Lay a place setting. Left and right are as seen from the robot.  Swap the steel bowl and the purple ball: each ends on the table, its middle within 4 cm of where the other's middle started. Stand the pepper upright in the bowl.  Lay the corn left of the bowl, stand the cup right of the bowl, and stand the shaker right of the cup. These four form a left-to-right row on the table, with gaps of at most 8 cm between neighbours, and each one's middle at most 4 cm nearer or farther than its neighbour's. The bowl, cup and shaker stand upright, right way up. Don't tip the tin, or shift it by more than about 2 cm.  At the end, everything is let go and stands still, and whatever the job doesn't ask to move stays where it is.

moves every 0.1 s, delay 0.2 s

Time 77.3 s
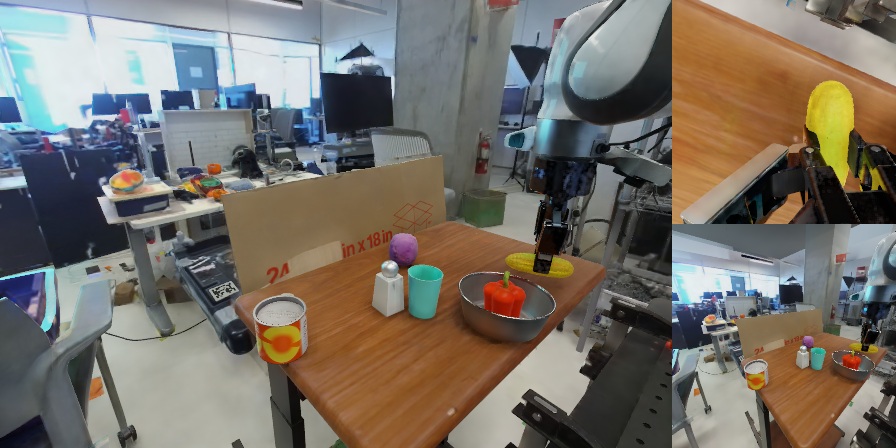C520 R578562368500600500454500411024e607408301

hold
hold
hold
R499490499500503500490
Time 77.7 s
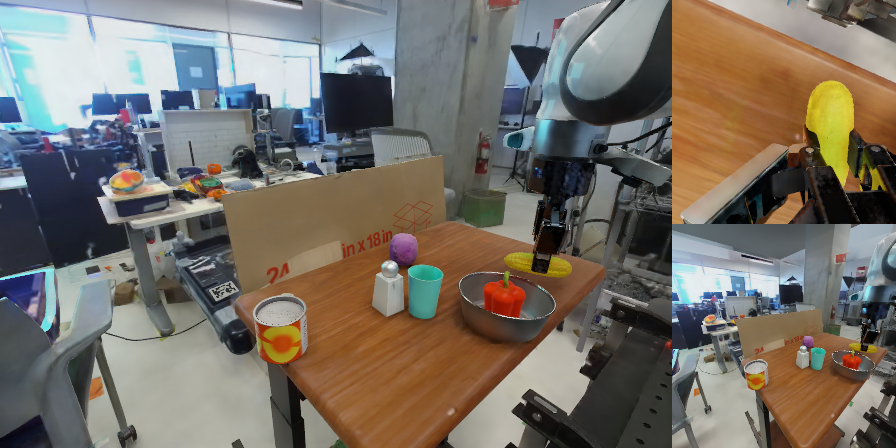C520 R578562369500600500454500411024e607408301

R498481499500506500490
R490466493500509500490
R483453485500511499490
R473452475499511499490
R466456467499510499490
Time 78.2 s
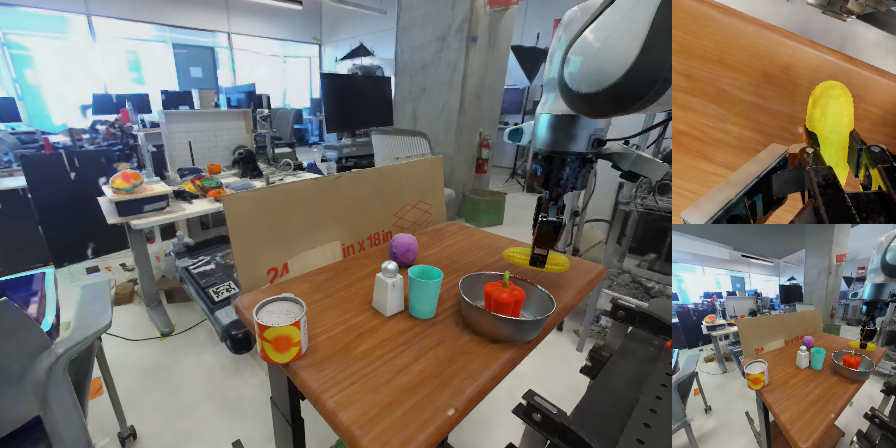C520 R576558370499600501449500414024e607406298

R465463461499510499490
R476475465499508499490
R477482465499508498490
R476487464499509498490
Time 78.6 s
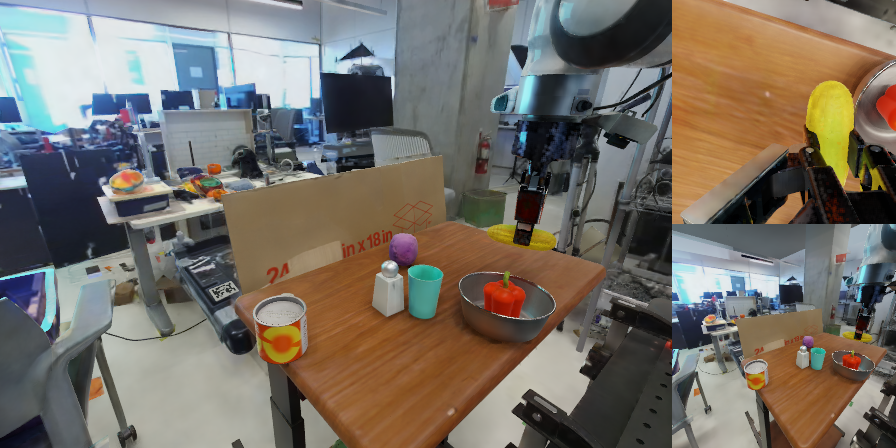C520 R564547364498600501444500417024e607402290

R471488462499510498490
R477490467499508498490
R476491467499508498490
R475492467499508498490
